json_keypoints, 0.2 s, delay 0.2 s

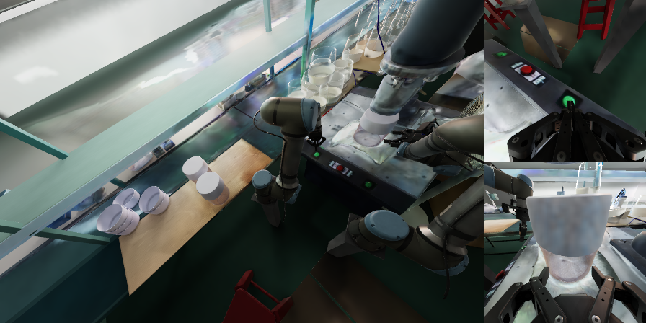R 592 -282 108, 38 82 -43, 91 -42 0, 88. L 453 80 18, -37 -24 -90, -21 96 -18, 0. Camera -327 -4 966, 41 47 -79, 48 -84 -25
{"right": {"points": [546.5, -380.0, 159.7, 543.2, -259.1, 108.1, 640.9, -304.2, 108.3]}, "left": {"points": [498.0, 109.5, 126.0, 451.3, 89.9, 16.7, 455.6, 70.5, 20.2]}}

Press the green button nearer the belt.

{"right": {"points": [546.4, -380.0, 159.7, 543.2, -259.1, 108.1, 640.9, -304.3, 108.3]}, "left": {"points": [491.9, 107.7, 109.6, 447.4, 90.9, -1.0, 450.7, 71.0, 2.6]}}
